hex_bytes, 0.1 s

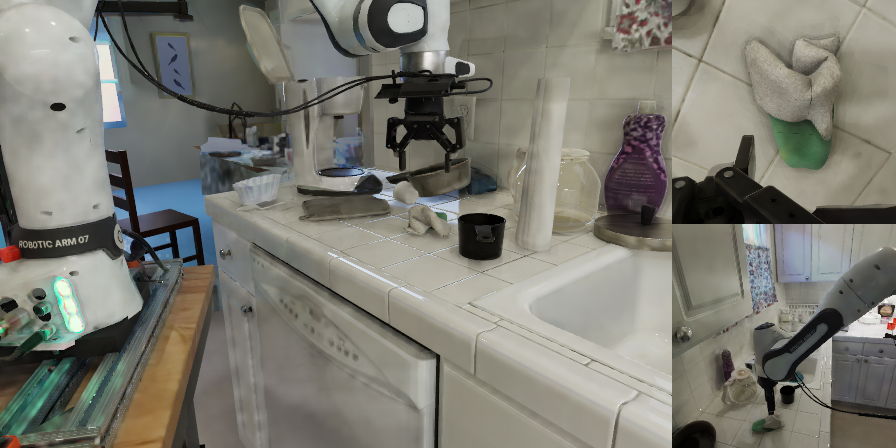R 165 166 886, 2 100 2, -88 1 48, 87. Camera 282, -1 28 96, 100 4 0

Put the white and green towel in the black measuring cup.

7F47F58A87FB8207CA015
